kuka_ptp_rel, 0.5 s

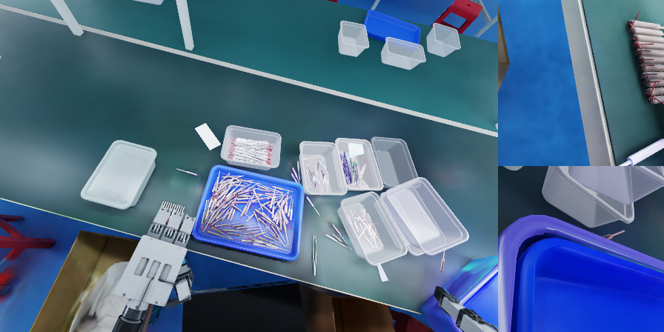R joints 82 -77 20 99 -109 -129 -70, 226 -482 144, 57 -2 -82, -1 100 -4, 141, tips -102 -34 150, -164 -200 127, -135 -219 125, -105 -237 123. L joints -117 -73 7 89 -109 68 -93, 383 196 13, 18 21 -96, 97 13 21, 70, tips -101 55 141, -116 142 143, -87 156 142, -57 167 137. Camera 348 62 631, 41 -12 -90, -9 -99 10

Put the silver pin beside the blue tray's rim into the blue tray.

L: PTP_REL {A1 -0.06, A2 0.03, A3 0.02, A4 0.12, A5 -0.06, A6 -0.03, A7 0.07}
L: GRIP(49.4)
L: SET_thumb({thumb_x 0.9, thumb_y 2.3, thumb_z -1.0})
L: SET_index({index_x 3.9, index_y -6.1, index_z -1.0})
L: SET_middle({middle_x 11.0, middle_y -18.9, middle_z -5.3})
L: SET_ring({ring_x 10.2, ring_y -19.1, ring_z -7.0})
